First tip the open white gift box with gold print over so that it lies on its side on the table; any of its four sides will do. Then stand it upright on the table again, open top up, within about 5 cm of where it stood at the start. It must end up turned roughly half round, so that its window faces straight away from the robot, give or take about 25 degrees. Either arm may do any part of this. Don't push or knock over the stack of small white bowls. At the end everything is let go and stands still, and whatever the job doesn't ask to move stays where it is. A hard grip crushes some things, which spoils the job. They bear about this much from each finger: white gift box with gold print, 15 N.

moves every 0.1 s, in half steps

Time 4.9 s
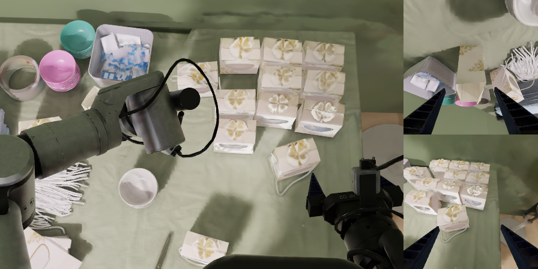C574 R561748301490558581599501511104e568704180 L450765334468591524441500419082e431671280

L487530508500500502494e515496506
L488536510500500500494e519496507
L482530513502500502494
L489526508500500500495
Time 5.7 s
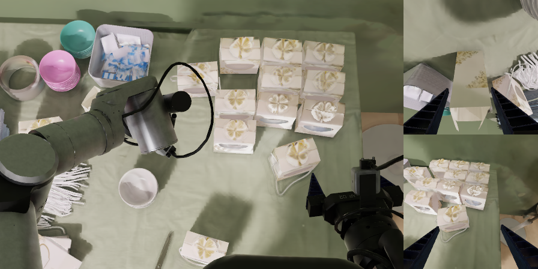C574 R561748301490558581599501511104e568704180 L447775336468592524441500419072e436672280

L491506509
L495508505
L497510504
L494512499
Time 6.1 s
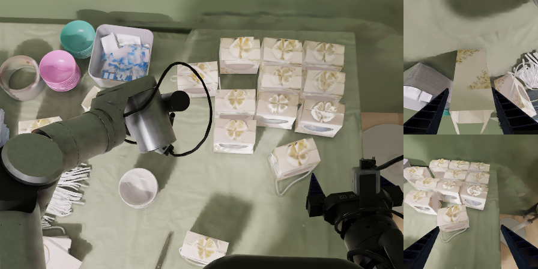C574 R561748301490558581599501511104e568704180 L446776338468592524441501420072e437672281

L494510499e512496504
L498506500500500502495e512494504
L499498506502500502495
L499498504502500500494
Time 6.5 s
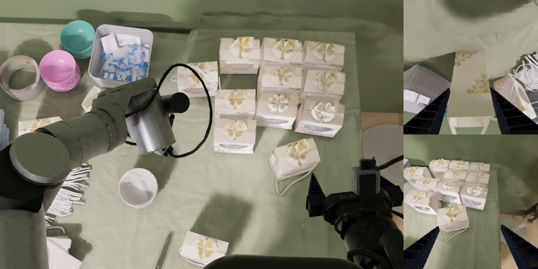C574 R561748301490558581599501511104e568704180 L446777337467591524441500419067e438672281

L498498502500500500494
L500500500500500500494
L500500502500500500494
L500500502500500500494
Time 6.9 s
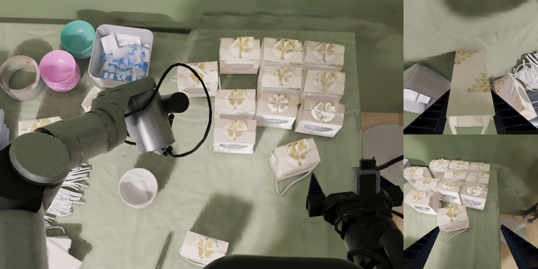C574 R561748301490558581599501511104e568704180 L445777338467591524441500419058e438671281

L500500500500500500494
L502500500500500500494
L502500500500500500494
L502500500500500500494
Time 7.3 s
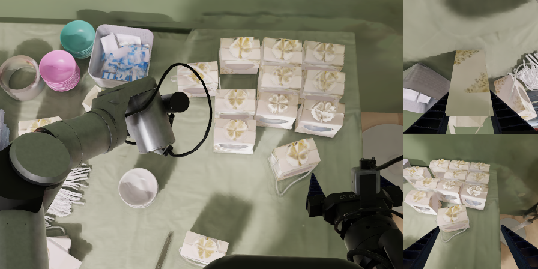C574 R561748301490558581599501511104e568704180 L446777338467591524441500419053e438672281

L500500500500500500495
L500500500500500500495
L500500500500500500507
hold
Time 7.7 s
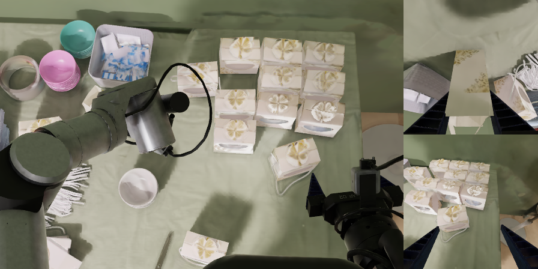C574 R561748301490558581599501511104e568704180 L446777338467591524441500419053e438671281

hold
hold
L496476499500492500500
L494450499498486498500
L493454505499476496500
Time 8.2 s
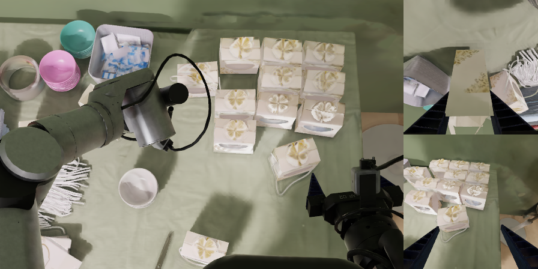C574 R561748301490558581599501511104e568704180 L445771337467592521447500415053e437668282

L495472503497466493500
L494482501495464491500
L491484503497464491500
L491490503498464490500
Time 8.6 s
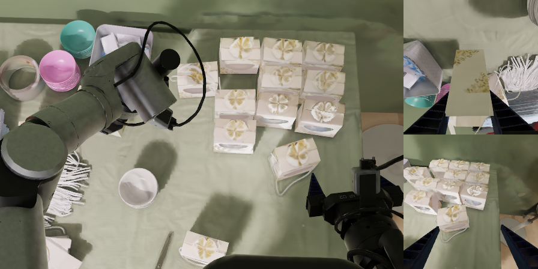C574 R561748301490558581599501511104e568704180 L444768337469595509471500404053e440668283

L496492501498464490500
L492492501498464490500
L494494499500464488500
L490494500502464488500
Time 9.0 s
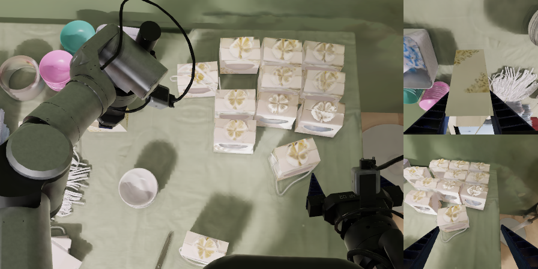C574 R561748301490558581599501511104e568704180 L444766337476597502497501400053e441668283

L492494499504466488500
L490494500504466486500
L494496499504466485500
L494496499504466485500
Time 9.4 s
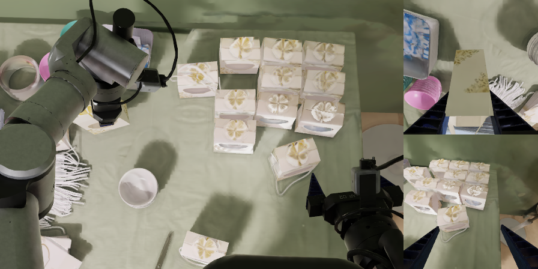C574 R561748301490558581599501511104e568704180 L443765337486599500523503403053e437667282

L494496497502468484500
L496496499501468482500
L496496499501466482500
L492496501507466483500
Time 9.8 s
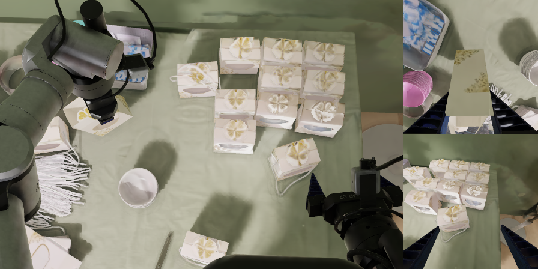C574 R561748301490558581599501511104e568704180 L442764338499600500546501411053e431666281

L494496501509468483500
L498498498509470483500
L500498498511470483500
L496500497513472484500
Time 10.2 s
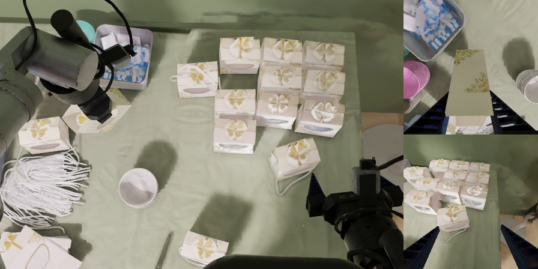C574 R561748301490558581599501511104e568704180 L442763338511599510566500425053e419665277

L498500498515472484500
L499500496517472484500
L499502496516474486500
L499504496516474486500
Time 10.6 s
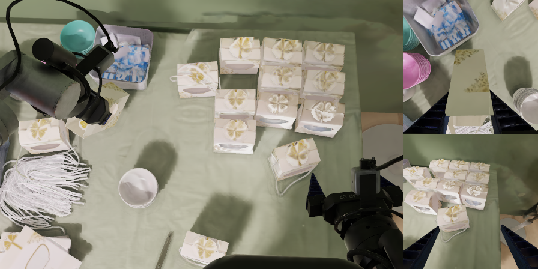C574 R561748301490558581599501511104e568704180 L441763339518595525581501442053e407664270

L500502498518474487500
L499504496518474489500
L499506494520476489500
L499506494522476489500
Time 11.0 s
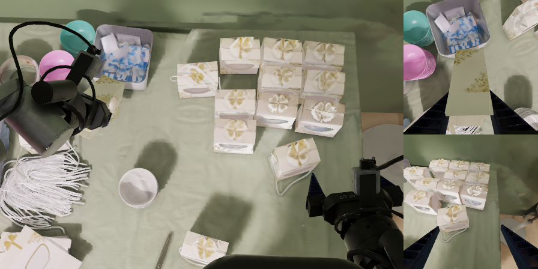C574 R561748301490558581599501511104e568704180 L440763340518588544592501460053e400664263

L499508492522476489500
L501506494524478490500
L499506494526478492500
L501510494526478492500
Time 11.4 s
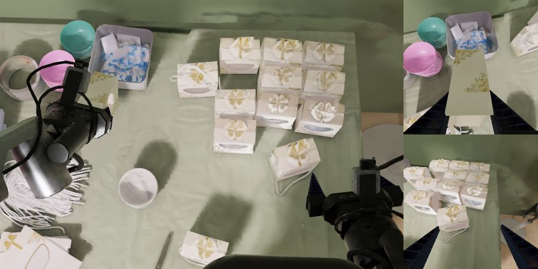C574 R561748301490558581599501511104e568704180 L440764340514576563597501477053e397673254

L503516492526478492500
L499518494527478494500
L497520495529480494500
L493524495529480496500
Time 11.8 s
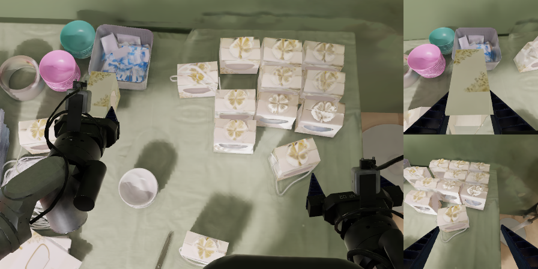C574 R561748301490558581599501511104e568704180 L441767340507559580600500491053e401689241

L489530494529478498500e563592419
L491536495525482498500e572580430
L487540492516488499500
L485532496512490502500
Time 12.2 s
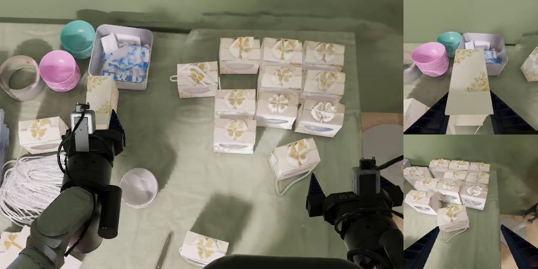C574 R561748301490558581599501511104e568704180 L441772340499544590600500501053e413704229

L490520496508494501500
L492518497
L492516499
L496514499502498500500
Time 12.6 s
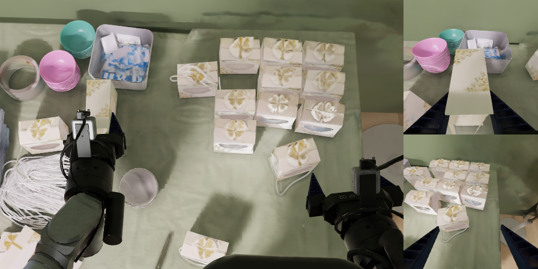C574 R561748301490558581599501511104e568704180 L440776340498542591600500503053e418706227

L496510501
L496510499
L496510499
L498510500
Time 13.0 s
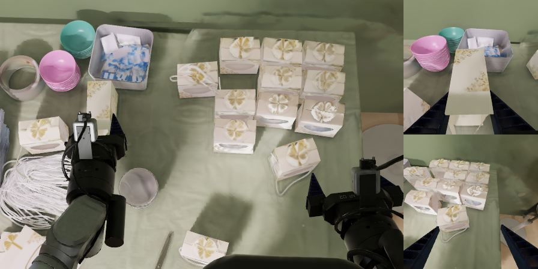C574 R561748301490558581599501511104e568704180 L440778340497541591600500503053e420708227

L496508501
L496502501502500500518
L498500502502500500518
L498502500500500502510
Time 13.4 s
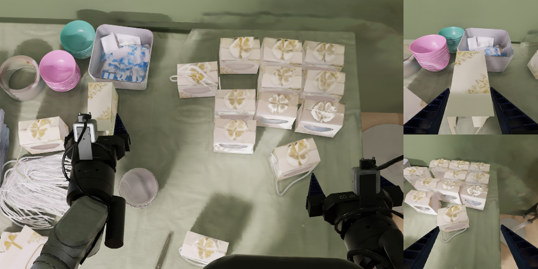C574 R561748301490558581599501511104e568704180 L440779340497541591600500503070e421708227

hold
hold
hold
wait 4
L500500500500500500495
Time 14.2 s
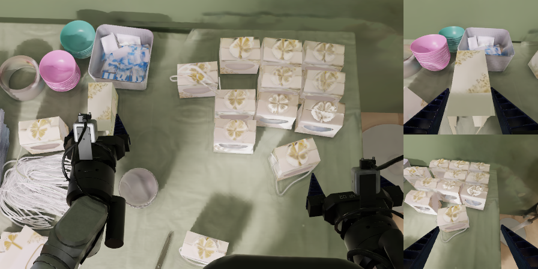C574 R561748301490558581599501511104e568704180 L440779340497541591600500503069e421708227

L500500500500500500495
L500500500500500500494
L500500500500500500494
L500500500500500500494
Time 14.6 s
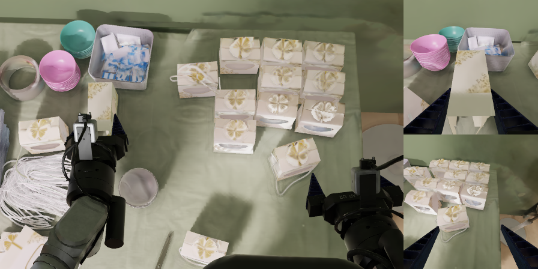C574 R561748301490558581599501511104e568704180 L440779340497541591600500503061e421708227

L500500500500500500494
L500500500500500500494
L500500500500500500494
L500500500500500500494
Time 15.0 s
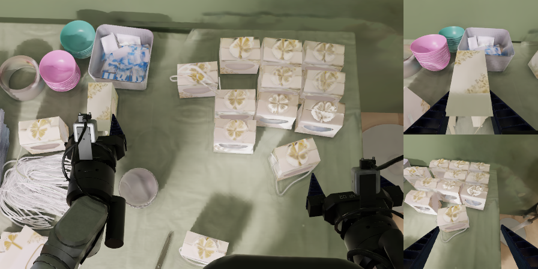C574 R561748301490558581599501511104e568704180 L440779340497541591600500503054e421708227

L500500500500500500494
L500500500500500500495
L500500500500500500495
L500474500496498499507
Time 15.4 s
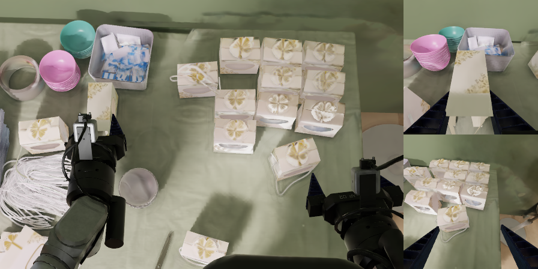C574 R561748301490558581599501511104e568704180 L439778340497542591600500504053e420707228

L500448500492498499500
L502444500482494497500
L505458497472490498500
L512462502470490495500
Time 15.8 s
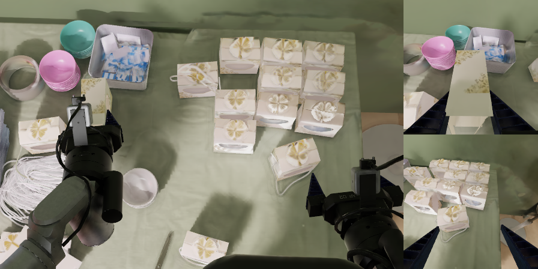C574 R561748301490558581599501511104e568704180 L438770339491557582599500510053e411701233

L510468504470488495500
L506472503472486496500
L506476503473486494500
L501482504473484494500
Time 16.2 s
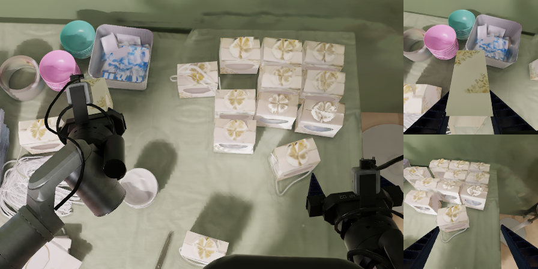C574 R561748301490558581599501511104e568704180 L440766338486574566598500521053e410696244

L499482506473482494500
L500488502473480492500
L500490502473480492500
L500494500475478490500
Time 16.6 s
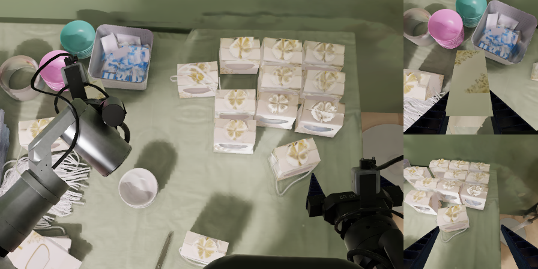C574 R561748301490558581599501511104e568704180 L440764337483587546594500535053e415693254

L500494502477476490500e535494538
L498498498476476488500
L500496498476476486500
L496496499478474488500
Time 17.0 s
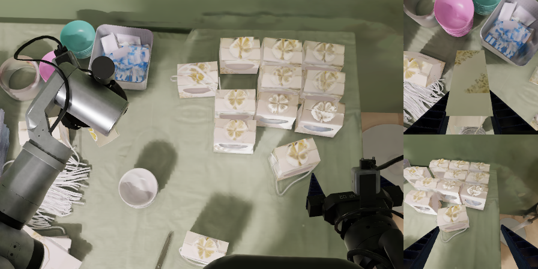C574 R561748301490558581599501511104e568704180 L440763337484595527586500550053e421691262

L500498498480474487500
L501500496480474485500
L501502496480474485500
L503502496482472485500
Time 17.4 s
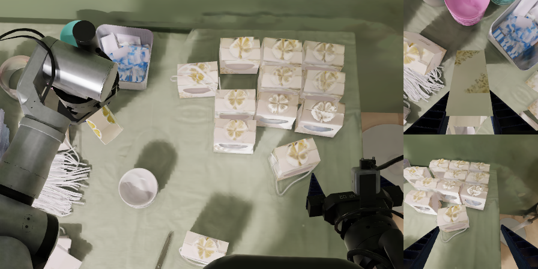C574 R561748301490558581599501511104e568704180 L440763336491599511576500566053e427686269

L501504494482472485500
L501506494482472483500
L503506494485472481500
L503506494491470480500
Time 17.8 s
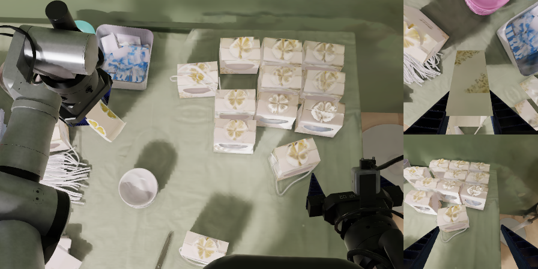C574 R561748301490558581599501511104e568704180 L441764335502600499561499579053e431681274

L503506494495470477500
L501508494497468477500
L499510494497466479500
L501510494497468481500
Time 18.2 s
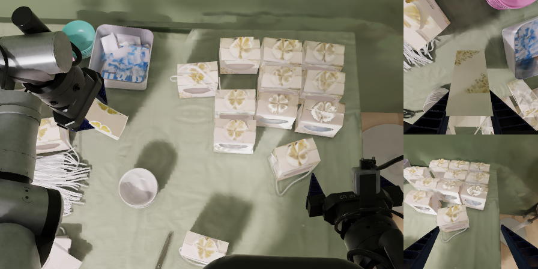C574 R561748301490558581599501511104e568704180 L442765334518598499540493591053e428681273

L499510494497468483500
L501510494497468483500
L501508494494468485500
L501508494494468487500
